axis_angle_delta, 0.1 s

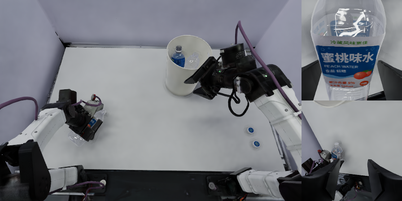R 314 -118 274, 54 36 -76, -40 -69 -61, 49. L 216 330 28, 17 -14 -98, -57 -82 2, 93. Camera -27 29 799, 47 0 -88, 2 -100 1

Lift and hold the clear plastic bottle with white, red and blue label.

right position: -3.0 0.7 -0.5; rotation: 0.65 0.76 -0.03 15.6; gripper: 5.0
left position: 0.3 0.2 0.1; rotation: 0.39 -0.83 0.41 1.1; gripper: 5.2
